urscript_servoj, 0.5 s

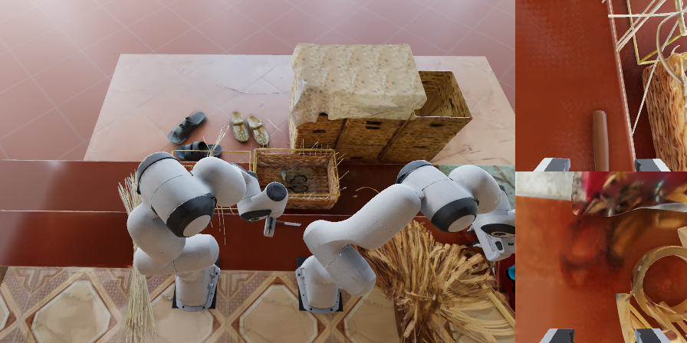R joints -51 40 -31 -102 27 129 34, 130 -871 235, 0 10 -100, -100 -9 -1, 38. L joints 9 4 -60 -161 23 162 -110, 214 -53 237, 5 3 -100, 99 -15 5, 39. Camera -181 -9 1385, 47 1 -88, 1 -100 -1
servoj([-0.8859, 0.7031, -0.5337, -1.7789, 0.4768, 2.2544, 0.6001]) # right
rq_move(132) # right
servoj([0.1532, 0.0776, -1.0422, -2.8031, 0.4089, 2.8276, -1.9154]) # left
rq_move(129) # left

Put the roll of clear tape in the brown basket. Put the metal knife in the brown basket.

servoj([-0.9530, 0.7824, -0.5354, -1.6734, 0.4725, 2.2104, 0.5899]) # right
servoj([-0.1420, 0.3304, -0.6911, -2.6727, 0.7894, 2.8472, -2.2523]) # left
rq_move(126) # left
